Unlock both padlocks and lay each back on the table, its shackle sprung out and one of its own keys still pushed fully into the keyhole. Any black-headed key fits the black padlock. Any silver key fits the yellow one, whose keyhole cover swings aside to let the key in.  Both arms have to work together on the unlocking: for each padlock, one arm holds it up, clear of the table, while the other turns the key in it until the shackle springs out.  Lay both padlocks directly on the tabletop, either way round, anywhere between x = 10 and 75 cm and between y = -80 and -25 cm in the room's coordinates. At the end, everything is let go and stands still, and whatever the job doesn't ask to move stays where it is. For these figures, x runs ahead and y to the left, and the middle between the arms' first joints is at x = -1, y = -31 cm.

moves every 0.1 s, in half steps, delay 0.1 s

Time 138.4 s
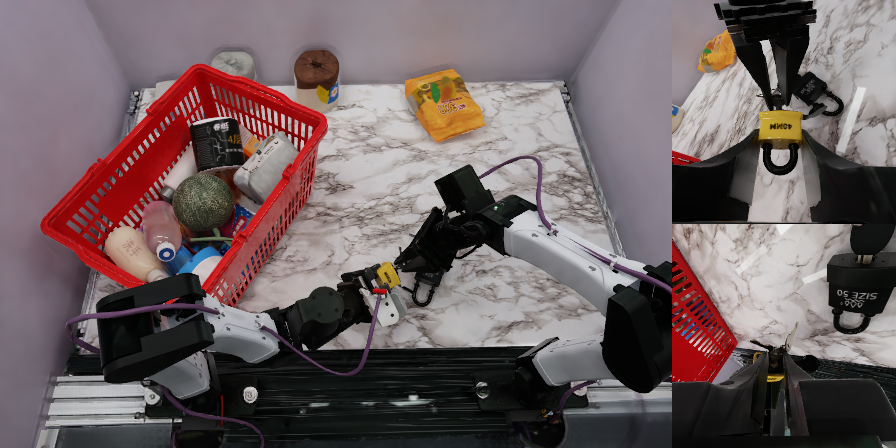C561 R532711346453586520572550453017 L526708337579517559545549425044

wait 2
R496498494500504502490
R492500490502508502490
R489500485494506496490
R487500483486504489490
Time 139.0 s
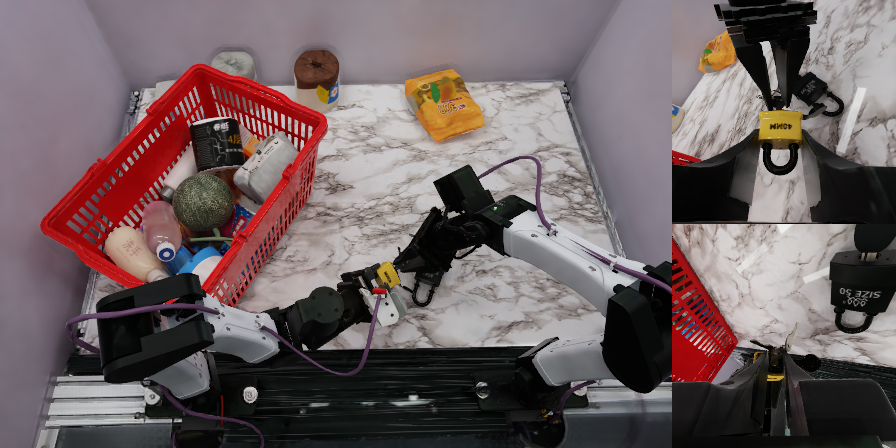C561 R532711346453586520572551453017 L525708338578517560546549426044

R489500483486502491490
R489500481490502498490
R487500477500504506490 L504498498
R487500477500504508490 L504498498
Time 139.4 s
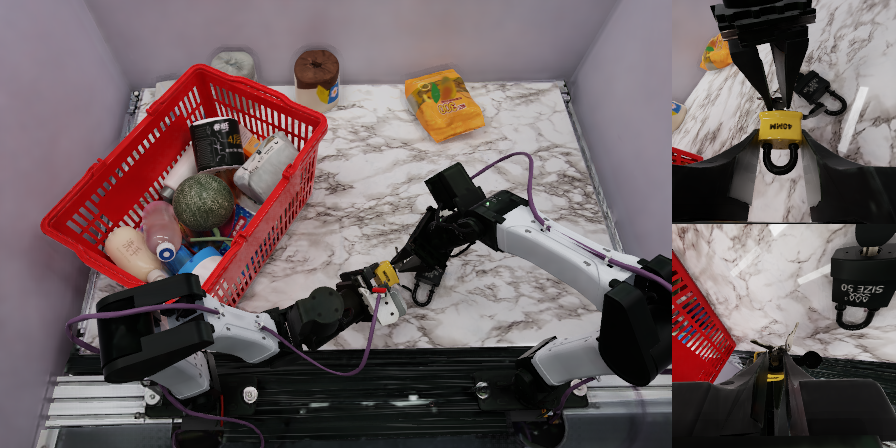C561 R531711346457588519574546451017 L525708338578517561547549426044

R487500477502502508490 L504498496
R489498477488500497490 L506496496
R489500477474498489490 L506496496
R489500477463496480490 L504496498
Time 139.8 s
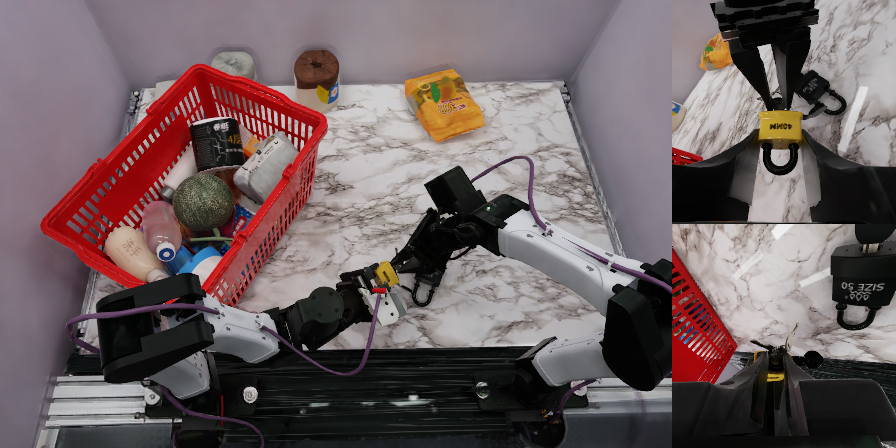C561 R531711346458589520573546450017 L525708338578518560546549426044

R489500477457494476490 L504496498
R491500476457494474490 L504496496
R493500472455494474490 L506496494
R495498472455494474490 L508498494
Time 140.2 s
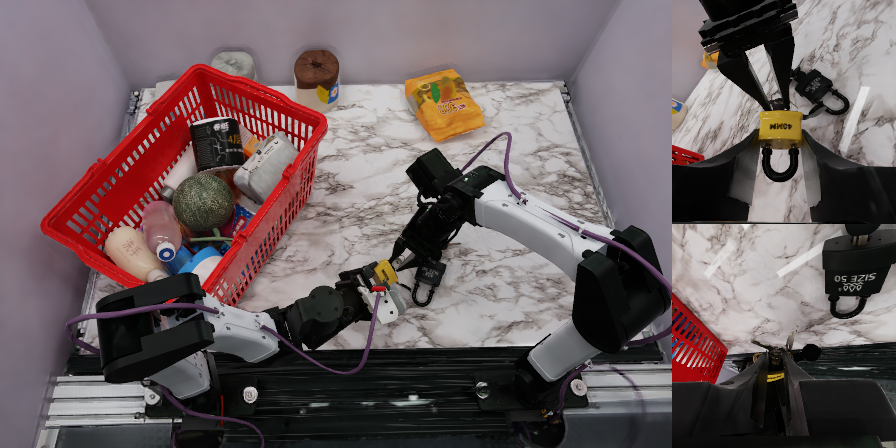C561 R530711346470595503579527445017 L524708339577518561547549427044

R497498472455496472490 L508498492
R497498470455496472490 L508498492500506500490
R499498470455496472490 L508498492500506500490
R499496472467498478490 L508498492500506500490
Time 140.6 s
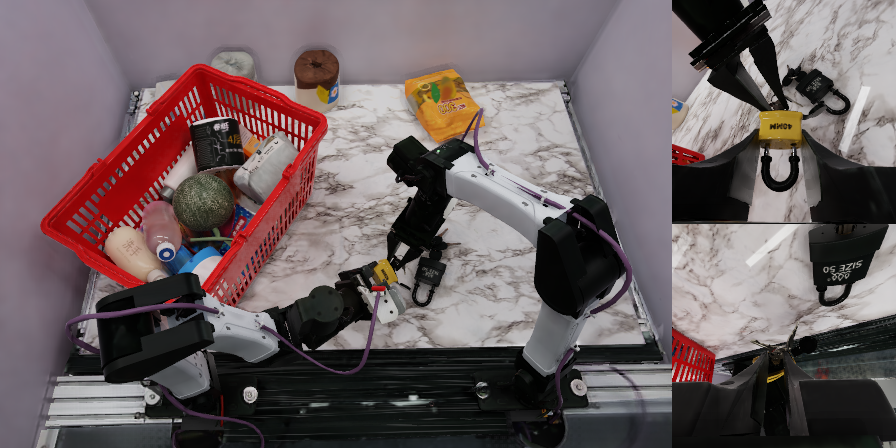C561 R529712346486597481584502445017 L524708339577518562548549427044

R499496472477500487490 L508496492500506498490
R501494474486502493490 L508496492500506498490
R499494478492502498490 L508494492500506498490
R499494478492502498490 L508494494
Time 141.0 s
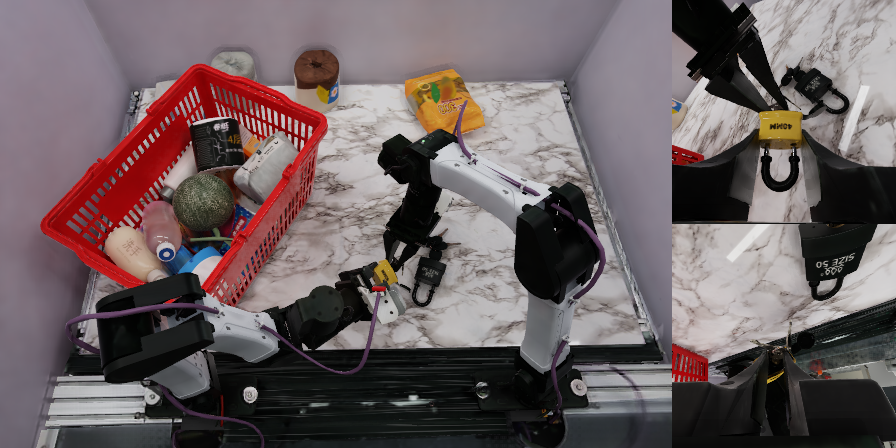C561 R529712346490596475584495446017 L524709339577518561547549426044

R497494480492502498490 L506494496
R495494482494502500490 L504496496
R495494484494502500490 L504496498
R493494484494502500490 L504496498
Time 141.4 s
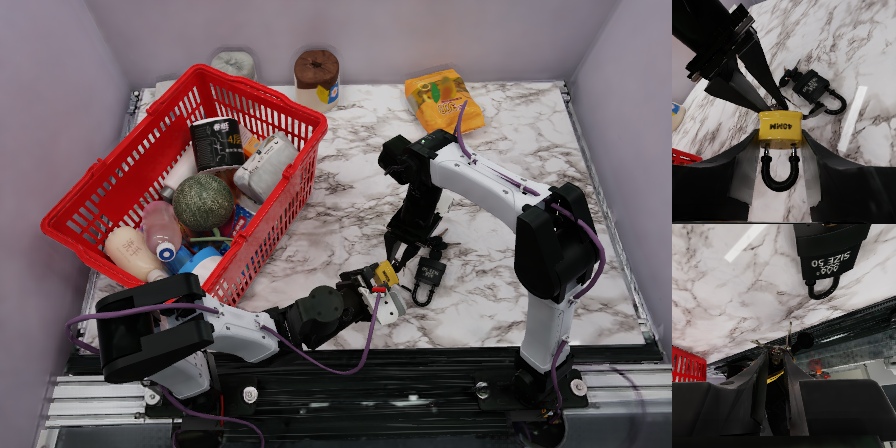C561 R530712345491596474584494446017 L525709338578518560546549426044

R493494484494502500490 L504496498
R491494488496500502490 L502494502496496494490
R488492489498496504490 L500492504490492492490
R482492495496490506490 L496490510479484483490
R478490501494484506490 L491490514469476477490
R474494507492480508490 L487492519461470472490
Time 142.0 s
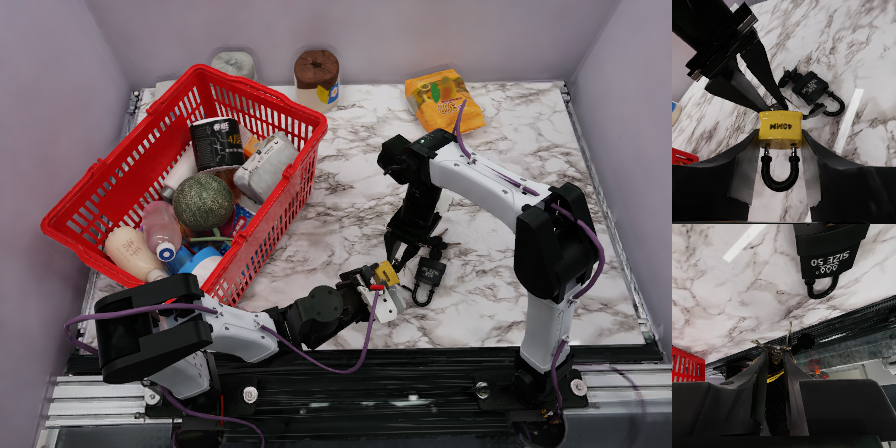C561 R529712345492596474585493448017 L525708338577517561549544425044

R474500507490478508490 L487498523457468472490
R476510507488478509490 L489506524455466472490
R478516507487478511490 L491512524455466470490
R472540497489480514490 L483538513457468472490
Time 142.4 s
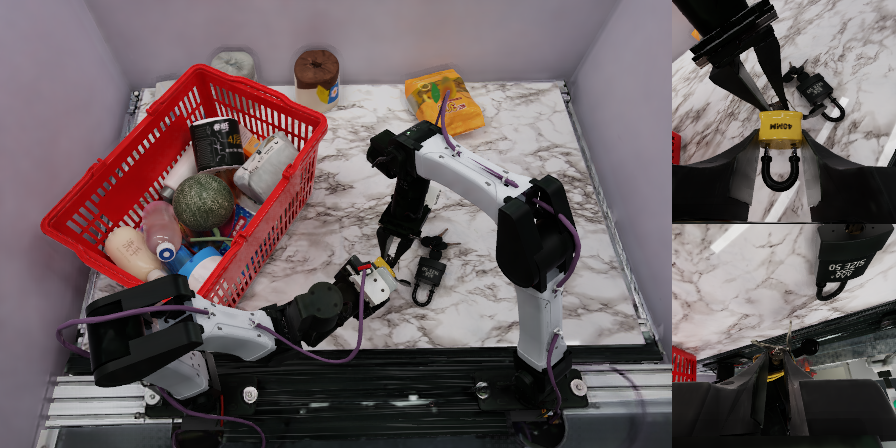C561 R526713348494595469591492459017 L522709341570520568565522427044

R466558488491484516490 L480554507461470474490
R471556487493488514490 L480554503471474479490
R467560478499494518490 L476558495479480485490
R467556474503498520490 L476552491488486489490
